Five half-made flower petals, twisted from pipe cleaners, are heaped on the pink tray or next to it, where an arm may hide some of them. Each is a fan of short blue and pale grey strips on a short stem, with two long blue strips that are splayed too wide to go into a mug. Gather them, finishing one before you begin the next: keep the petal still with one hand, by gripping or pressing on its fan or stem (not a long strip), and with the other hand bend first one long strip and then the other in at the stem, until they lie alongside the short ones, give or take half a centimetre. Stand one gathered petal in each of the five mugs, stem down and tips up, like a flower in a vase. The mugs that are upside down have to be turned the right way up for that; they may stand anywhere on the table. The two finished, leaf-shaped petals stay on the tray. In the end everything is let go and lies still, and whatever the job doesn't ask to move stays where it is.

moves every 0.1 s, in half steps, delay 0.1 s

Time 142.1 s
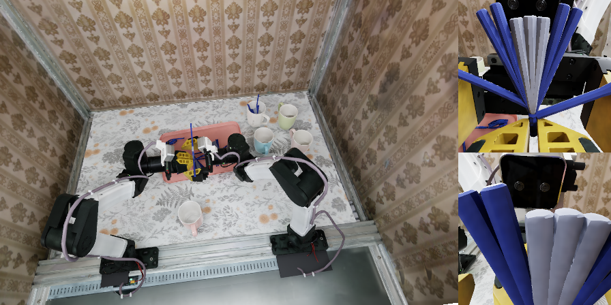C558 R458683360402493483483491598092 L468687363599504514514498401003

R505468507536506504500
R507468507546508505500
R507474509550508504500
R509474509552510500500
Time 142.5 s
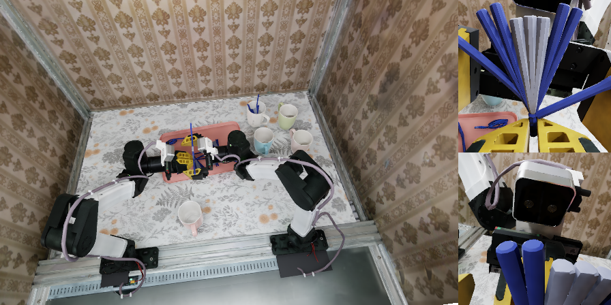C558 R458679360402495483485474595092 L468688363599504514514498401003

R511474511553512498500
R511474511539512492500
R513476512528514487500
R511480511505512478500
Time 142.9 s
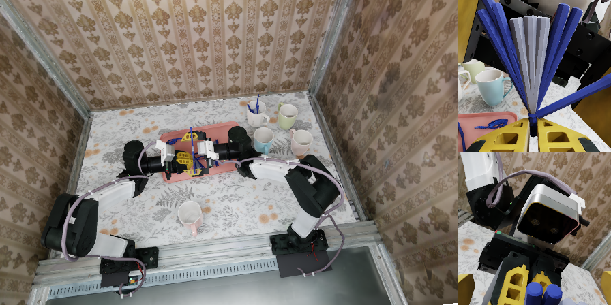C558 R460674360401499486489452587092 L468688363599504514514498401003

R511486509487512472500
R511488507471510468500
R514488502462508467500
R516488500456506465500
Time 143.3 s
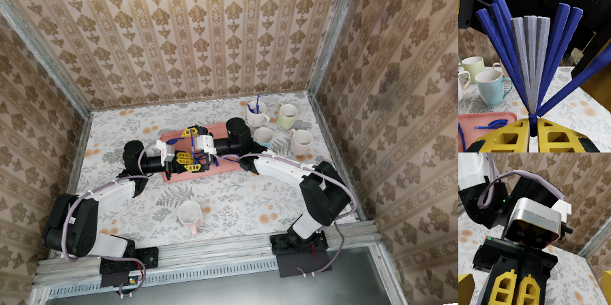C558 R461670361401510492488456589092 L468687363599504513514498401003

R518488498450504462500
R523486497446504461500
R527488493444504461500
R527494493446502463493
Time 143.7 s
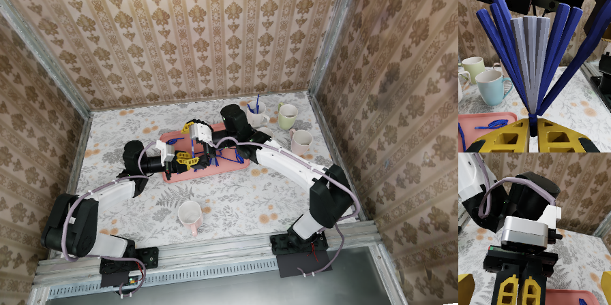C558 R462664361403523491485474595092 L468687363599504513514498401003

R529508497446502463493
R522528501450500466484
R516540500453500470488
R512542497462498479494
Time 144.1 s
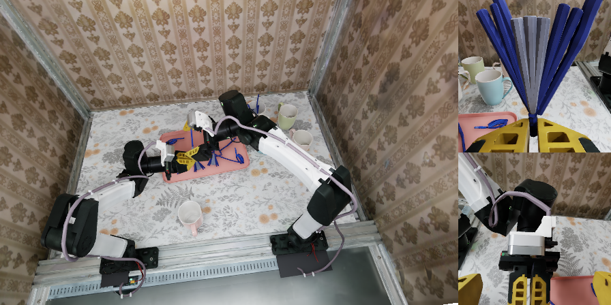C558 R464657361406533489485489598078 L468688363599504513513498401003

R511542495468498484500 L498498504
R507540495471498489500 L498496504
R504534496475496489500 L498496504
R504534496475496491500 L498496504
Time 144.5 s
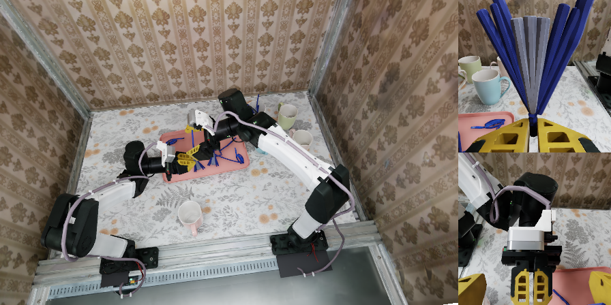C558 R465658361408537488485494599075 L468688363599504512512497401003

R502532496477496491500 L498496504
R502528496479498493500 L498496504
R500516498488498497500 L498496504
R500504500 L498496504
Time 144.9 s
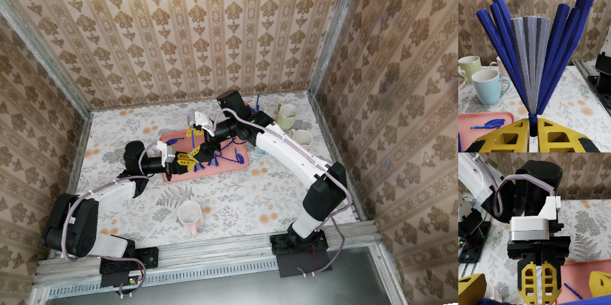C558 R466662360410539484484504599075 L468688362599504512512497401003

L498496504
L498496504
L498496504
L500496504
L500496504
L500496504
L500496504
L500496504
L500496502
hold
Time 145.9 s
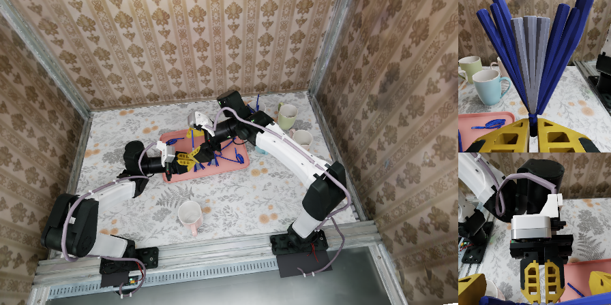C558 R466662360410539483484506598075 L468688363599504512512497401003

hold
hold
R500500502500500500495 L500498502500500500506
R500500502500500500495
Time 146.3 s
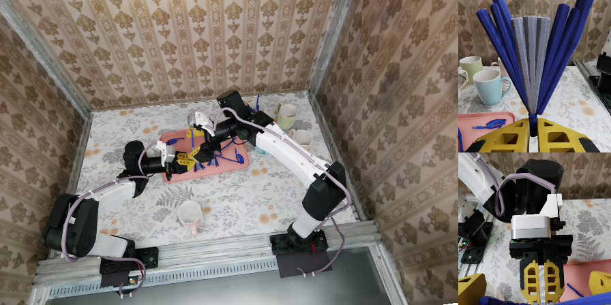C558 R466662360409539483484505599074 L468688363599504513513498401003

R500500500500500500493
R500500498500500500493
R500500498498500500493
R500500498498500500493
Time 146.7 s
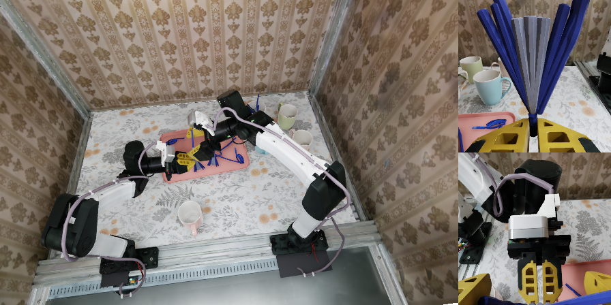C558 R466662361409539483484505599067 L468688363599504513513498401003

R500500496498500500495
R500500496500500500495
R500500496500500500506
hold
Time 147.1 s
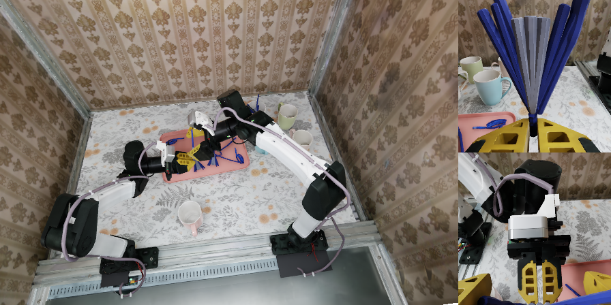C558 R466662361409539483484505599067 L468688363599504513513498401003

L502498500500500500514
L502498500500500500514
L502500498500500500509
R502492500 L501508494
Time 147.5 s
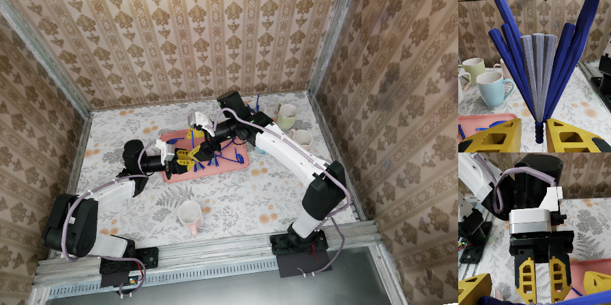C558 R466663361409539483484505599067 L468687364599504513514499401016

R502492500 L501508494
R502492500 L501508494
R502492500 L501508494
R502494498 L501508494
R506490499 L495506493
R512490501 L489506493
R529488509500504500500 L481510494496500502500
R544486517500508500500 L472512497494496503500
R563488531500516498500 L474518501489492507500
R570490538502520498500 L482522500487490511500
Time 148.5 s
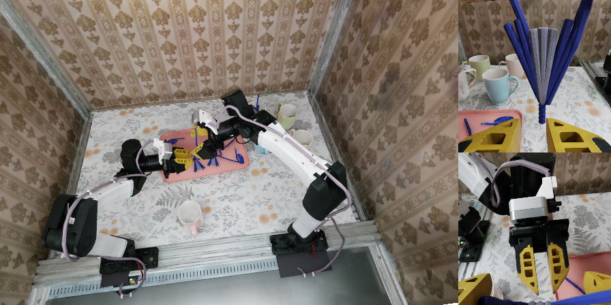C558 R470663364409540486488508599066 L465687366598505517517496402016

R557496531502514500500 L492520497489492511500
R556508537500516498500 L499524508486486513500
R557516543500520496500 L504524519486482515500
R563516550500524496500 L509522525486480516500
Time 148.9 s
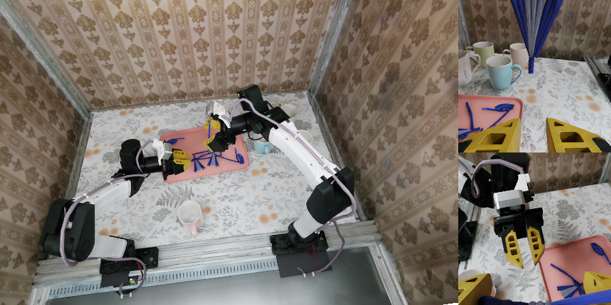C558 R479663371409540497500509600066 L463691366597511523524489403016

R566514552502526496500 L513516528486478518500
R566512556502528496500 L517512530486478518500
R565516560503530494500 L517516530486478518500
R567516562503532494500 L514518532486476518508
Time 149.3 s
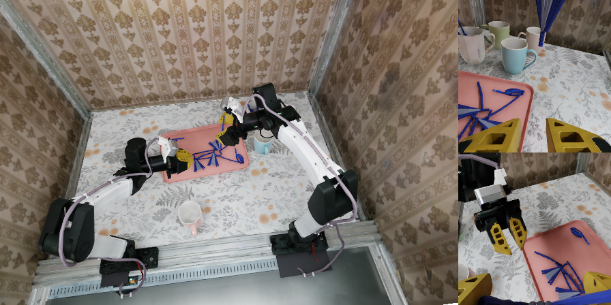C558 R489665379410542508514511598066 L464695370592522532536483408016

R569516564503534494500 L514522532482476518508
R569512566503534494500 L514524534480476518500
R568510570505534495500 L514526536478474518500
R568508572507534495500 L514530534478474518500
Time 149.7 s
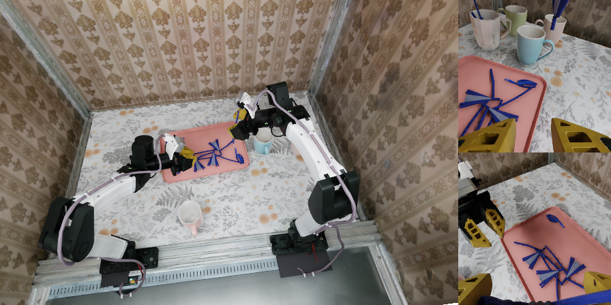C558 R500668388414545522531513594066 L466698375585533541548481415024

R566512574507534495500 L514530534478474516500
R568516576505536495500 L514530534478474516500
R569520581503536492500 L514528534478474516500
R569524583503536492500 L516524534478474516500
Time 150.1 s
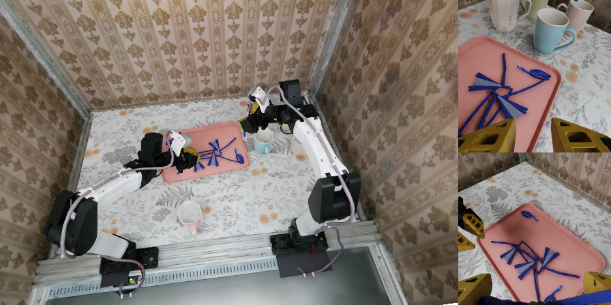C558 R511669397419547536546512588066 L467703379576544547561477424024

R570526589501536492500 L516524532478474516500
R572524591503538492500 L514526532478474518500
R572518591503538494500 L513528530478474518500
R574510593507538493500 L513530530478474518500
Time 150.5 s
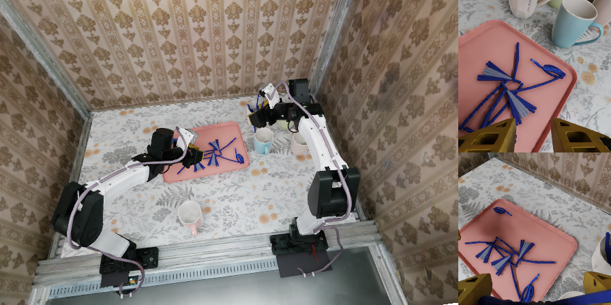C558 R521674406428551547561513578066 L469706384566555551572475435024

R574504593509538493500 L513530530478474518500
R575500595509538493500 L513530528478476518500
R577498596509538493500 L513530526478474518500
R579498596509538493500 L513532526478474518500
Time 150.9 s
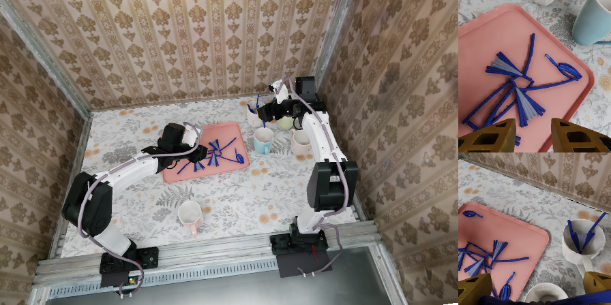C558 R531677416438554557573513567066 L471710389554566552581475447024

R580502594509538491500 L513534524478474518500
R582502594509538491500 L513534524478474520500
R582502594509540491500 L512534521478474520500
R582502592509538491500 L510534519478474520500
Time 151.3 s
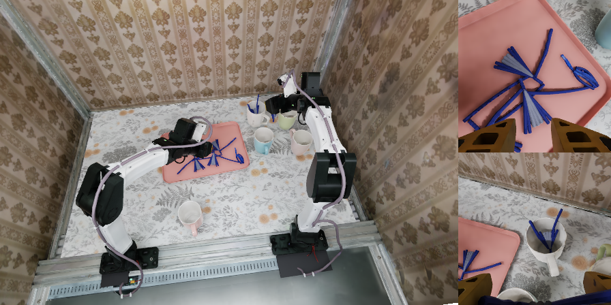C558 R541679426450557566584512553066 L473713393542575552589477460024

R584506590509540491500 L510538519476474519500
R586510591509540491500 L510542519473472521500
R577508581509536491500 L509540513475474521500
R570520577509532493500 L507544513471472523500
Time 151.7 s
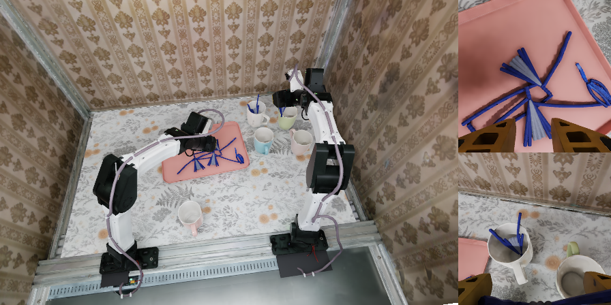C558 R551683436463559572592510539066 L475717399529582549595481474024

R566528572511530493500 L507548511469470527500
R552520558511522493500 L504542504475476521500
R543528549511518493500 L497552494475480521500
R534534540511514493500 L492556483476484519500
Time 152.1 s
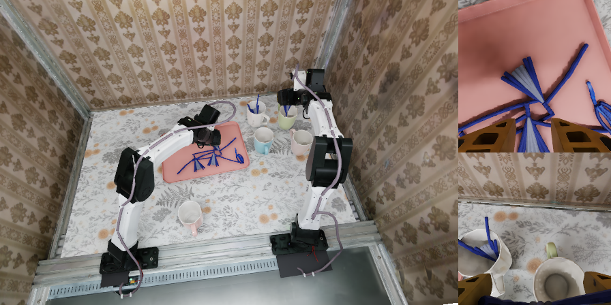C558 R557688442472560575595509529066 L478720404517588544598486489024

R530542538511512493500 L499550494482486518500
R527554531507510495500 L501550492484490514500
R525552529507508495500 L500546486486494513500
R523542527507508495500 L502540486491496511500
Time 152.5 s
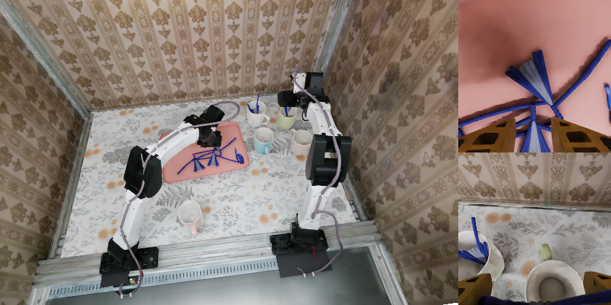C558 R559693444474559576596508527066 L478726405510592538600491497024

R523534525509508495500 L503534488493498509500
R521530525509508495500 L505532491493498507500
R521526525506508497500 L505528491493500507500
R522526523506506497500 L505530491495500507500
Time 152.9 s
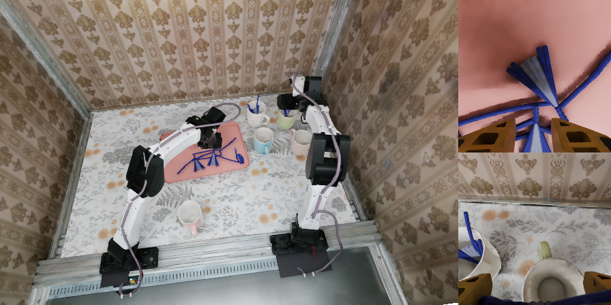C558 R559696444474559577596508527066 L477728404508593536600492499024

R522530523506506497500 L505532491495500507500
R522532521505506495500 L505532491495502507500
R520530520504506496500 L505532491495502507500
R520524520505506495500 L507530491495502505500
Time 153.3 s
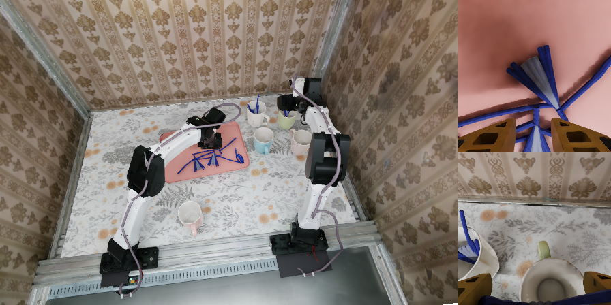C558 R559698444474558577596508526066 L477729404507593536600493499024

R520520520505506495500 L507526491497502506500
R518520520504506496500 L507526491497502506500
R520520518504506496500 L505526491497502506500
R516518516504506496500 L505524491497502506500
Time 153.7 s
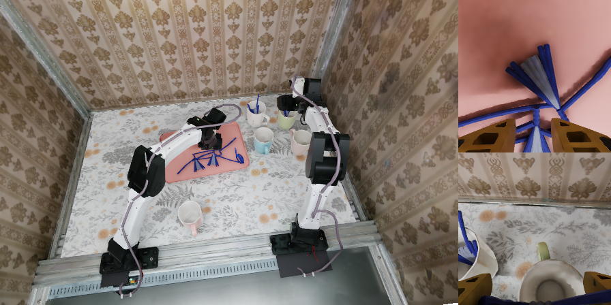C558 R559699445475558577596507526066 L477730404506593536600494499024

R513510510502504496500 L503520494
R507498507 L498512498
R504494504 L498506500
R500494502 L498502500
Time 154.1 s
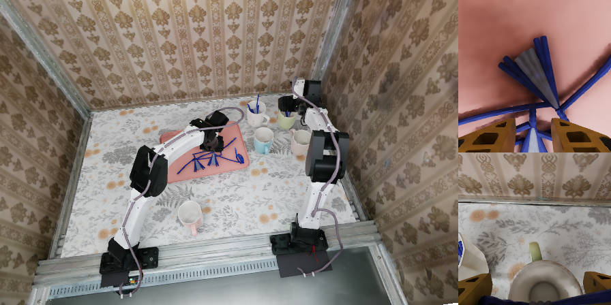C558 R561701447477558578597506524066 L478733403505594535600496498024

R500496502
R498496500
hold
hold
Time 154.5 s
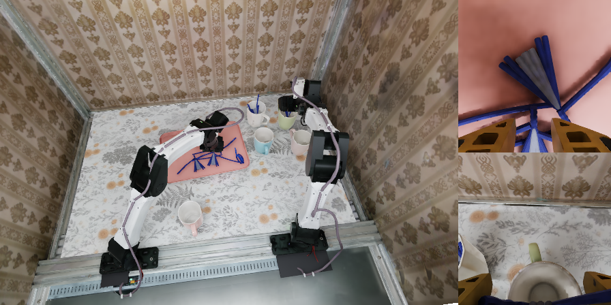C558 R561701447477557579597506524066 L478733403504594535600496498024

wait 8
R500506502 L500500500
R500514502 L500504502
R500528502 L500508502498500500500
R500540502 L500512504
R500548500 L500514504
R500554496 L502516502
R500548496 L504516502496500502500
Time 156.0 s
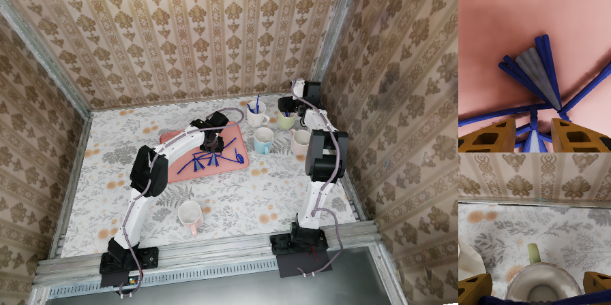C558 R561703447477557579597505524066 L478734403504594535600496498024

R500540498 L504516502
R500538498 L502516504
R500534496 L504504504
R500538496 L503494506
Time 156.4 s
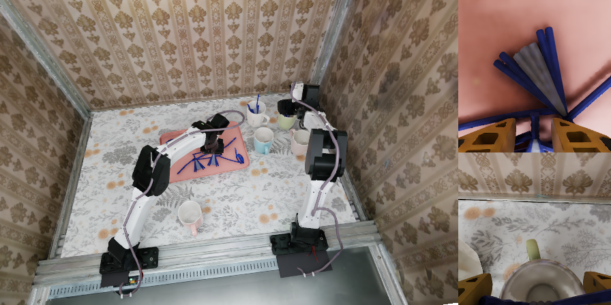C558 R561707447477557579597505524066 L478738403503595532600497499024

R500538496 L505494507
R500536496 L503494508
R501532494 L505494507
R501526494 L505494507
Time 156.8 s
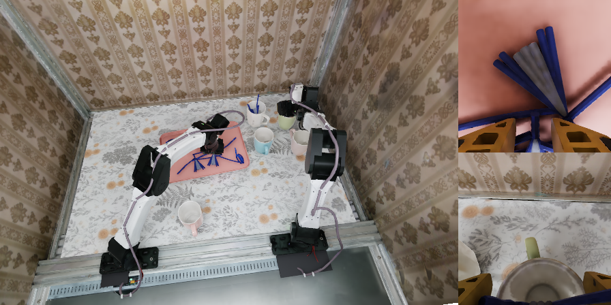C558 R561709448477556579597505524066 L478738403503595532600497499024

R499524494 L505494507
R499526492 L505494509
R501526492 L505496507
R501522494 L504496502
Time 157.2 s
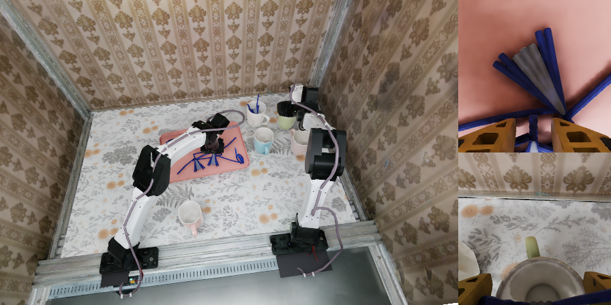C558 R561710447477557579597505524066 L478737404503594533600497498024

R500512498
hold
hold
L498502496
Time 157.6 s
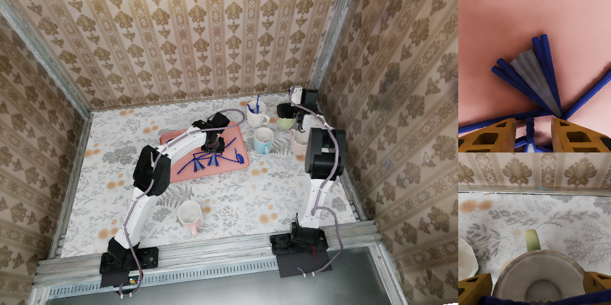C558 R561712447477557579597506524066 L479737404504594534600496499024

L498502496
hold
hold
hold
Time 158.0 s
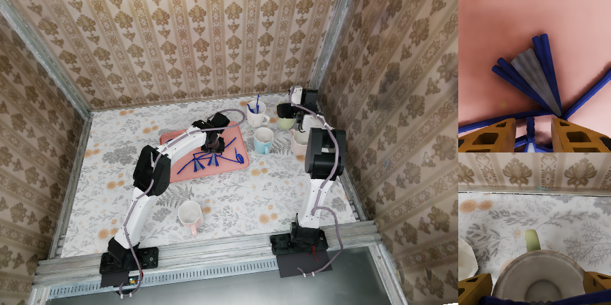C558 R561712447477557579597505524066 L479737404504594534600497499024

hold
R500500500500500500514 L500500500500500500476
R500500500500500500506 L500500500500500500476
L502500500500500500493
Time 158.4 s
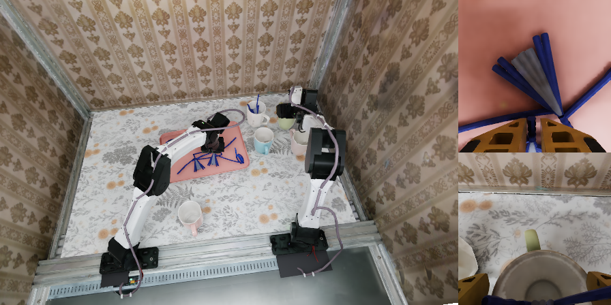C558 R561712447477557579597505524073 L479737404504594533600497499006

L502500500
L500500500
hold
hold
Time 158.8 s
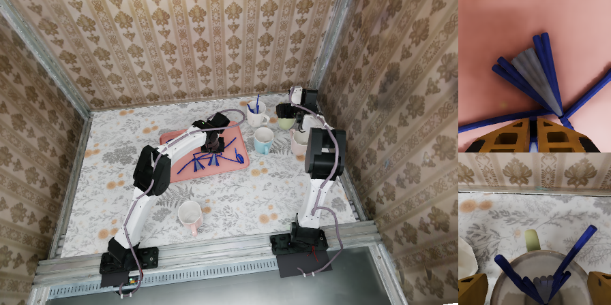C558 R561712447477557579597505524072 L479737404503594533600497499003

R500498500500500500521
R500496498500500500521
R500492496500500500511
R501490494
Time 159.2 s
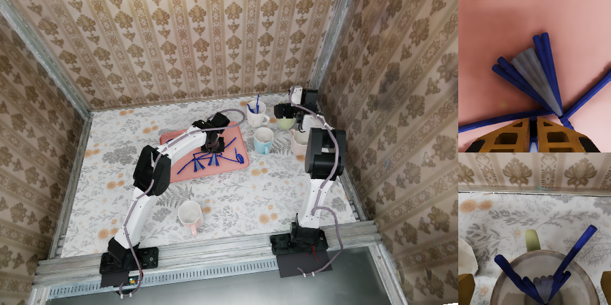C558 R561712447477557579597505524092 L479737404503594533600497499003

R504484486 L500494498
R507474479 L500488498
R508456467 L498474498
R509430459 L498460500
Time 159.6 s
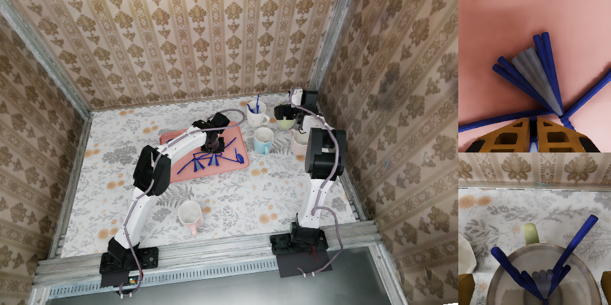C558 R562714446478559578597506524092 L478737404503594533600497499003

R496408447510494501500 L498444496499496494498
R483398440514488502500 L499434492497494490498
R460412431518478504500 L496432479492490481498
R442428427520470504500 L493426473491484475498
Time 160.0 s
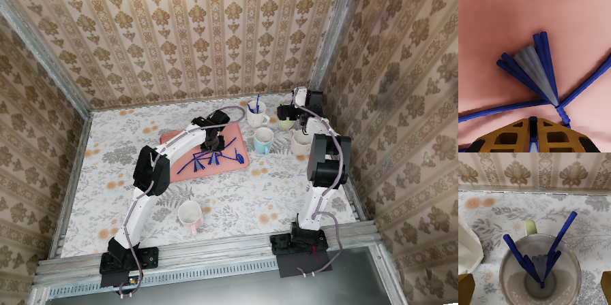C558 R563705439477556580597504525092 L479733403504595530600496500003

R448446444516474504500 L490428481495486477498
R439444451524468505500 L486422478495482473498
R427436451532464506500 L483426472491480471498
R429436451532466506500 L483440470489482473498
